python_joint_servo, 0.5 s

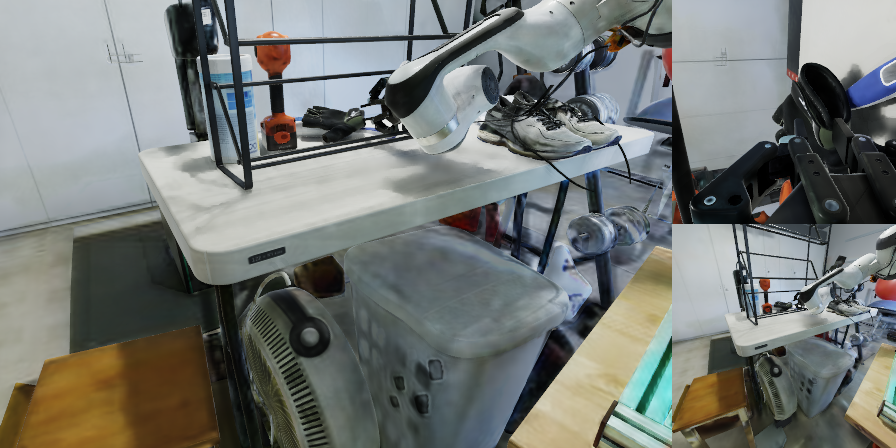R joints 127 -68 -123 -115 0 234 -144, 764 -98 72, 96 -7 -27, -27 1 -96, 29. Camera 57 636 255, 67 -60 -44, -67 -74 -1
arm.servo_j([2.225, -1.181, -2.153, -2.003, 0.002, 4.085, -2.507])
arm.gripper.move(0.029)

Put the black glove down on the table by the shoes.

arm.servo_j([2.285, -1.174, -2.217, -1.944, 0.016, 4.119, -2.536])
arm.gripper.move(0.035)
